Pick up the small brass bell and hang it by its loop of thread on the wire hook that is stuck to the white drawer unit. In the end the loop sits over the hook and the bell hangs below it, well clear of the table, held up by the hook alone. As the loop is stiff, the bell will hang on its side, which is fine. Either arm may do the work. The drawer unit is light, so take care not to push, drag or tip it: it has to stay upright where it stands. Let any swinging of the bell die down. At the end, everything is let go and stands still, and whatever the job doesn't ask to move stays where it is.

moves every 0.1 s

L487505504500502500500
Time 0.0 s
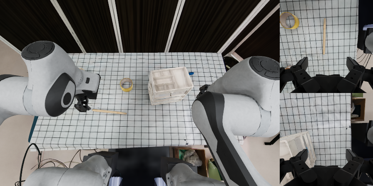C569 R570641287501600501492501400085e560557168 L446642298500600498493498400085e436556181

L473511508500505500500
L460516512500507500500
L452522514500509500495
L451527515499509501495
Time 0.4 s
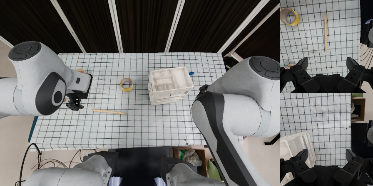C569 R570641287501600501492501400085e560557168 L436644300501600500487500401082e435556183

L453529515498509501495
L454530515498509501494
L455530516498510501494
L454529516498510501495
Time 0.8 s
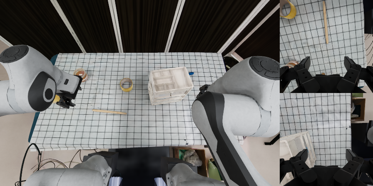C569 R570641287501600501492501400085e560557168 L423651303502600501479501402074e434553189

L454529516498510502494
L453529517498510502495
L453529518498510502495
L453530518498510502494
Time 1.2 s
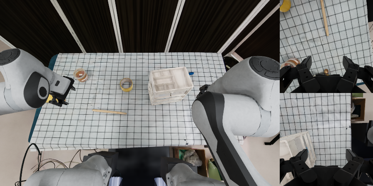C569 R570641287501600501492501400085e560557168 L411658307502600501471502404069e433551198

L452531518498510502494
L452532517498511502494
L452534516498511502493
L453535516498511502494
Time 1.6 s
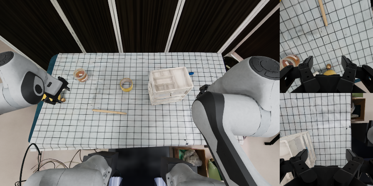C569 R570641287501600501492501400085e560557168 L399665311502600502462502408060e431549209

L454536516498511502494
L457537516498512502500
L459538517498512501500
L463537516498511500500
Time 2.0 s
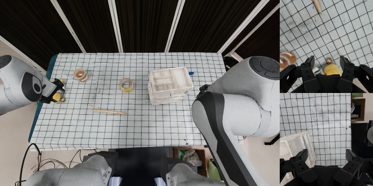C569 R570641287501600501492501400085e560557168 L388673313500600501452501412057e429549220

L471531514498508500500
L476529512499508500500
L480526511499507500500
L482524509500507499500
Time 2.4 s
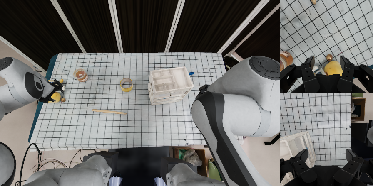C569 R570641287501600501492501400085e560557168 L381681316500600500445500417057e428551232

L483522507499506500500
L484520506499505500500
L486517506500505500500
L488516506500504500500
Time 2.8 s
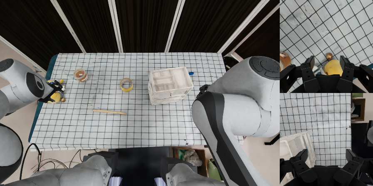C569 R570641287501600501492501400085e560557168 L378684317500600500440500420057e428552237

L489515506500504500500
L489515505500503500500
L490515505500503499500
L491513505
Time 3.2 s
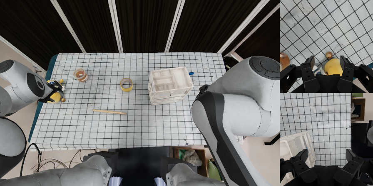C569 R570641287501600501492501400085e560557168 L376686317500600501438500421057e427553239

L493511504
L495509504
L496508504
L497508504
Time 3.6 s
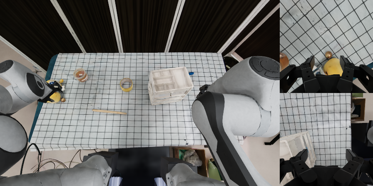C569 R570641287501600501492501400085e560557168 L375687317500600500438501422057e427554241

L497508504
L497508503
L497506502
L498503502
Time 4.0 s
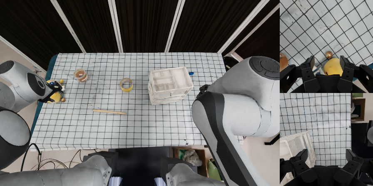C569 R570641287501600501492501400085e560557168 L374689318501600500437501422057e427554243

hold
hold
L501498500
L502498499
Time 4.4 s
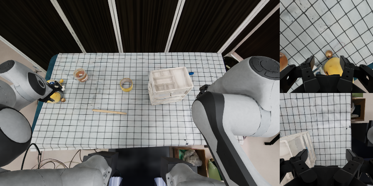C569 R570641287501600501492501400085e560557168 L374690319500600500437500422057e427555244

L502498499
L502498499
L502498499
L502498498
L502498498
L502498498
L502498498
L502498498
L502498498
L502498498
L502499498
L502499498
L501500498
hold
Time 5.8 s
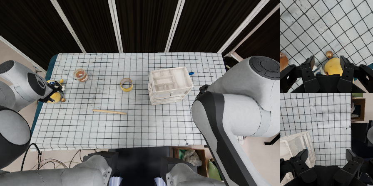C569 R570641287501600501492501400085e560557168 L374689318501600501437501422057e427554243

hold
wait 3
L501502499496498507500
L502504497493495513500
L502506497492492520500
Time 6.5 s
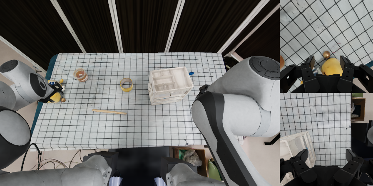C569 R570641287501600501492501400085e560557168 L374690317495600496439493421057e428554243

L504508499494491523500
L503509499497492524500
L500510499500493523500
L497511499502494522506
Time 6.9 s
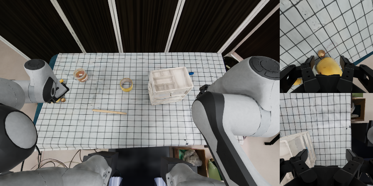C569 R570641287501600501492501400085e560557168 L376691316473596490449477417057e430554244

L494511499504495522506
L492513500506496521506
L492514502507497520500
L491516503509498518500
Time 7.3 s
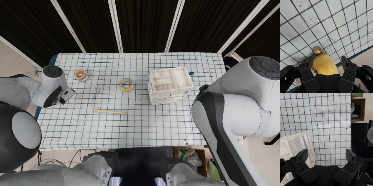C569 R570641287501600501492501400085e560557168 L375693314457590493456473414063e432554244

L490517505510499516500
L489518505511501514500
L488518506511501512500
L488519506512502510500
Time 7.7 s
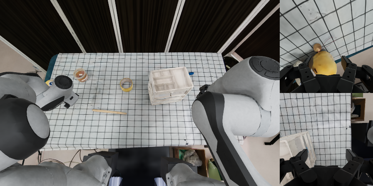C569 R570641287501600501492501400085e560557168 L374696314446584503460477411063e433556248

L488519507512503509500
L487519508512504507500
L486519511512504505500
L486518513510504503500
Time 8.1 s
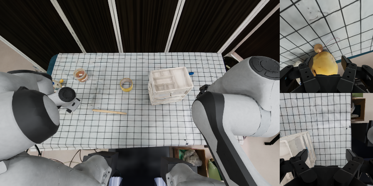C569 R570641287501600501492501400085e560557168 L373701313442580516458487410063e435558254

L486518514508504501500
L486517512506503500500
L488514510504502499500
L489514509503502499500
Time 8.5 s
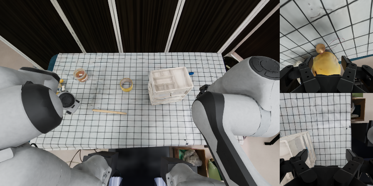C569 R570641287501600501492501400085e560557168 L371704315442578524455495411063e434561259

L490514509503502498500
L491515510504503497500
L491516509503502497500
L492515508502502498500
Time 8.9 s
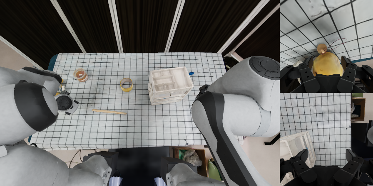C569 R570641287501600501492501400085e560557168 L369705316445578529454500411063e431562259

L493513506
L494512506
L495511506
L495510506
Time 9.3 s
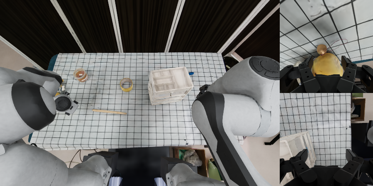C569 R570641287501600501492501400085e560557168 L369706316445578530453501412063e430563260

L495510506
L495510505
L497508503
L498506501
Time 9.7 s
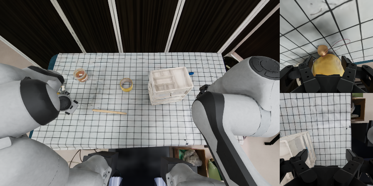C569 R570641287501600501492501400085e560557168 L368709318446579529452500412063e430565263

L499502500
hold
L501496500
L501495500
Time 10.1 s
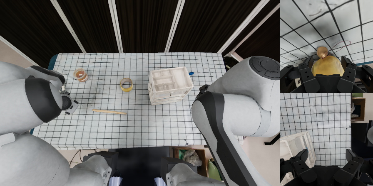C569 R570641287501600501492501400085e560557168 L368710318446579529452499412063e430566265

L501495499
L501495499
L501496499
L501496499
L501496499
L501496499
L501497498
L501498497
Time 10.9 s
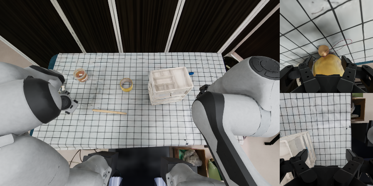C569 R570641287501600501492501400085e560557168 L368709318446579530452500412063e430565264

L501499497
L500500497
L499500498
hold
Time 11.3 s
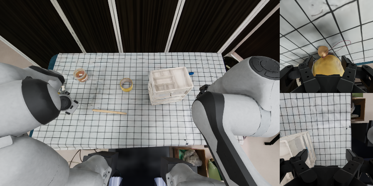C569 R570641287501600501492501400085e560557168 L368709318446579529453501412063e430565263

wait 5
L496507503
L494513504
L493517506
L493521508
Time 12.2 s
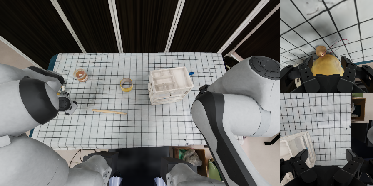C569 R570641287501600501492501400085e560557168 L367709317446578530452500412063e429565263

L494521509
L495522509
L497520509
L499518508
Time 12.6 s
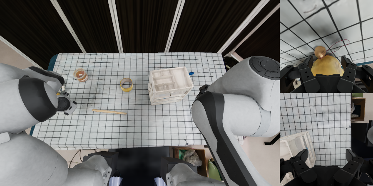C569 R570641287501600501492501400085e560557168 L365711317445578530451499413063e428566265

L501516508500497499500
L503515509500496499500
L506514510500493499500
L509514511500491499500
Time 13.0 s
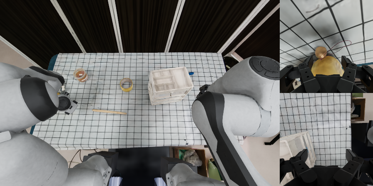C569 R570641287501600501492501400085e560557168 L366711318445578529454500411063e428567266

L513514511500490499500
L514514511499489500500
L515513510498488500500
L516513509498487500500
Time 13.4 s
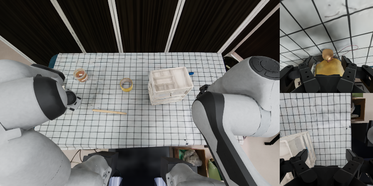C569 R570641287501600501492501400085e560557168 L369712321442578524464502407063e432568267

L516512509498487500500
L517512509498487500500
L514511511498487500500
L511510512498487501500
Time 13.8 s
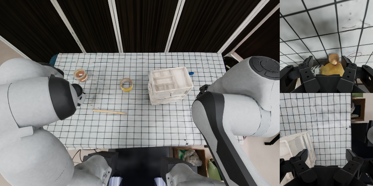C569 R570641287501600501492501400085e560557168 L374712325441579516476501403063e437569269

L506510512498487501500
L505510513499488501500
L505511513499490501500
L504511514499492501500
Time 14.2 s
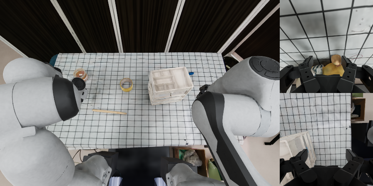C569 R570641287501600501492501400085e560557168 L376712327440579509487501401063e439569269

L503511512499494501500
L501511510499496501500
L502504504499496501500
L502498499499495502500
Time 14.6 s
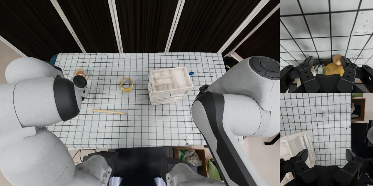C569 R570641287501600501492501400085e560557168 L376712328439579506490500400063e439569269

L501485492499493502492
L500472487500493502492
L503468486500493502492
L506468487500493501500
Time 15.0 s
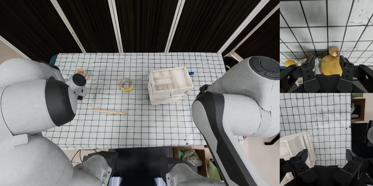C569 R570641287501600501492501400085e560557168 L373706325435576503496500400055e438566265

L508478490500494500500
L509489493500496499500
L508497496500497499500
L507502497
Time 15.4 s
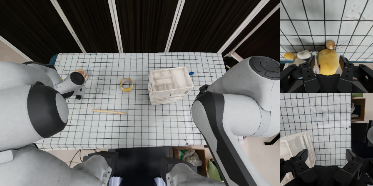C569 R570641287501600501492501400085e560557168 L374701324435576502498501400055e437561259

L506503498
L505503500
L504502501
L502502501
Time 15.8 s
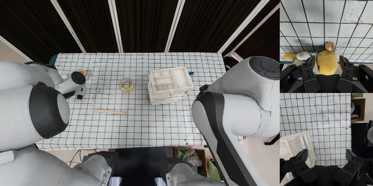C569 R570641287501600501492501400085e560557168 L376701323436577501500501400055e438561259

hold
L499502500
L498502500
L498502500
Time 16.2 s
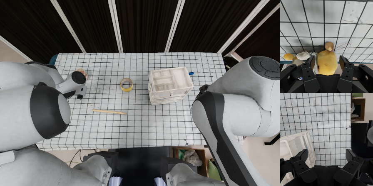C569 R570641287501600501492501400085e560557168 L376701323436577500500500400055e438561259

L499502501
L499503501
L500502501
L500502502
L500501502
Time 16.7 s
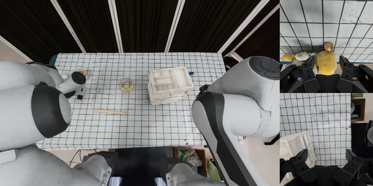C569 R570641287501600501492501400085e560557168 L375701323435576500500500400055e438562260

L500500503
L500500503
L500500503
L500500503
L500500502
hold
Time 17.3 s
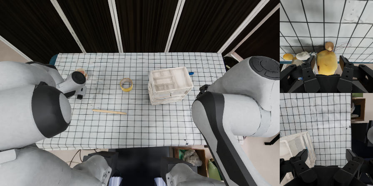C569 R570641287501600501492501400085e560557168 L375701323435576500500500400055e438562260

hold
hold
hold
L502504493500500493530
L503507486500499486530
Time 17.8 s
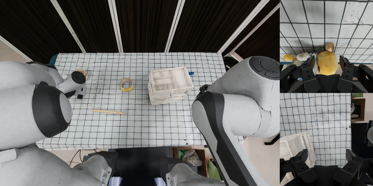C569 R570641287501600501492501400085e560557168 L376702324437578500500500400061e438562260

L497515478500499481530
L491521470500499479517
L486524472500499481505
L485527478500499484500
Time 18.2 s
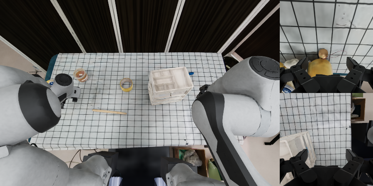C569 R570641287501600501492501400085e560557168 L373707318453588500501500400085e432562260

L487526487500499490500
L490525494500500494500
L494522499
L496518503
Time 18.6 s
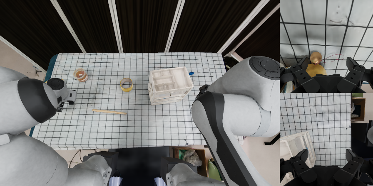C569 R570641287501600501492501400085e560557168 L369713314459591499503500400085e428565264

L498512503
L498508503
L500504500500498499500
L502501497501496499500
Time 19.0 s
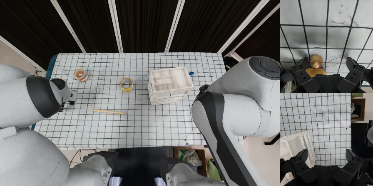C569 R570641287501600501492501400085e560557168 L369717315459591499502499400085e428568267

L504500493501493499500
L505499489500490499500
L508499484500487499500
L511499480500485499500
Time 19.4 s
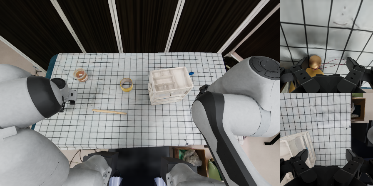C569 R570641287501600501492501400085e560557168 L369717314459591496509500400085e428568268

L511498476500487499500
L511496474500489500500
L510494472500490500500
L511494468499491499500
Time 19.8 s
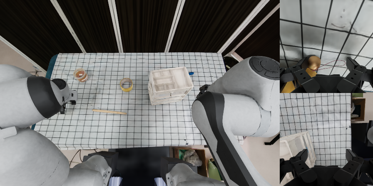C569 R570641287501600501492501400085e560557168 L369718311459591493518501402085e428568267

L510494465499493499500
L509494463499494499500
L506494463499496499500
L504494465
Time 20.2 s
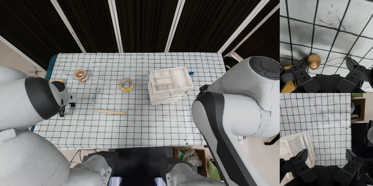C569 R570641287501600501492501400085e560557168 L369718305460591491523500403085e428567266

L503494468
L502495472
L503494477
L505494481
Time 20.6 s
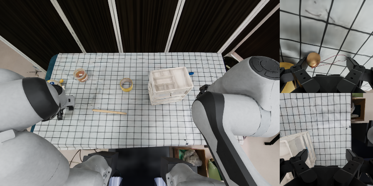C569 R570641287501600501492501400085e560557168 L367718301460591490523500403085e428566265

L510487487500506502500
L515479491501512504500
L519472495501517505500
L522467500502520505500
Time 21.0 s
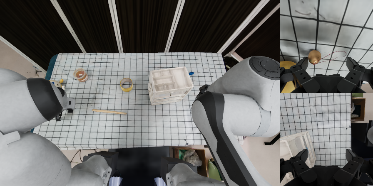C569 R570641287501600501492501400085e560557168 L367714300454589494510499401085e431565264

L522467502502521505483
L521468501503521505483
L517471500503520505471
L513473499502520506485
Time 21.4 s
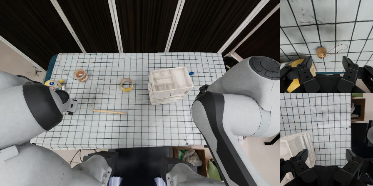C569 R570641287501600501492501400085e560557168 L371707303449586506487500401062e435561258

L508477499502520506487
L504481499502520506500
L504486498503514504500
L503489497503507502500
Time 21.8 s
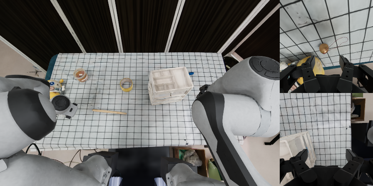C569 R570641287501600501492501400085e560557168 L371704303446583515470498405055e434558254

L503492497503503501500
L503493497503502501500
L503493497503501501500
L503493497503501500500
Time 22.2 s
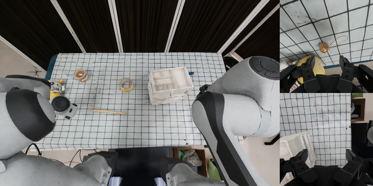C569 R570641287501600501492501400085e560557168 L371703303445582516468497405055e434558253

L505494497503501500500
L505495498
L504496498
L502498499
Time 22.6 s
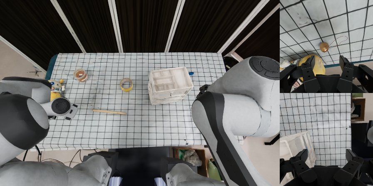C569 R570641287501600501492501400085e560557168 L372702303446582519467500406055e432556249

hold
hold
L498502500
L499502500
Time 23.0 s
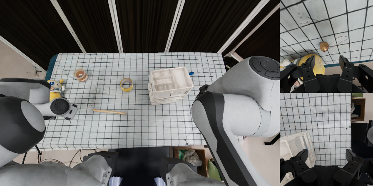C569 R570641287501600501492501400085e560557168 L372701302446582519467501406055e432556248

L499502500
L498502500
L498502500
L498502500
L498502500
L498502500
L498502500
L498502500
L498502500
L499501501
L499500502
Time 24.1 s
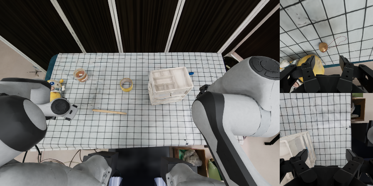C569 R570641287501600501492501400085e560557168 L372702302446582519467500406055e432556249

L500499503
L500499502
hold
hold
